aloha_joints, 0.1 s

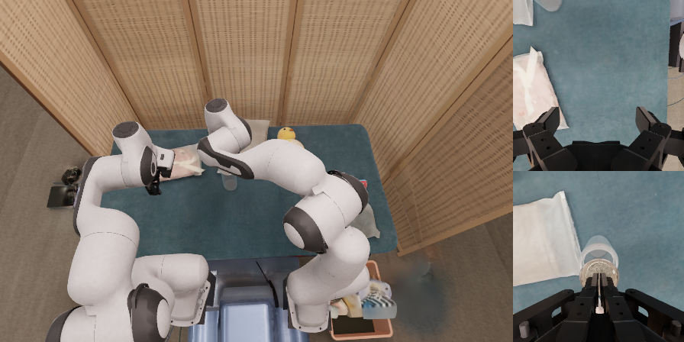R joints 16 10 24 -111 -5 120 101, 464 117 254, -1 0 -100, -97 26 1, 3. L joints 6 -40 9 -152 6 113 56, 325 341 306, 0 0 -100, -100 1 0, 85. Camera -108 -20 1243, 47 1 -88, 4 -100 2
[0.110, -0.694, 0.152, -2.656, 0.097, 1.966, 0.982, 1.00, 0.275, 0.178, 0.416, -1.945, -0.081, 2.099, 1.768, 0.03]

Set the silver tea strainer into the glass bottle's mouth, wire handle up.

[0.110, -0.694, 0.152, -2.656, 0.097, 1.966, 0.982, 1.00, 0.273, 0.186, 0.412, -1.979, -0.086, 2.148, 1.766, 0.00]
